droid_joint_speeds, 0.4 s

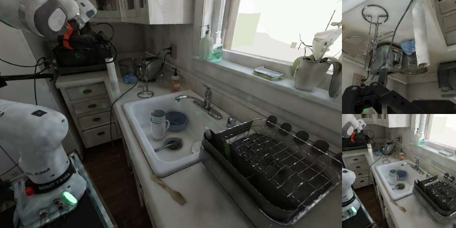R joints 31 -50 7 -156 19 151 -17, 357 285 373, 53 49 -69, -68 73 0, 88. Camera 65 -525 501, 58 61 -54, 72 -69 0

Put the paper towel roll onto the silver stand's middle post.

[0.01, 0.23, 0.21, -0.06, 0.10, 0.40, 0.12, 0.00]
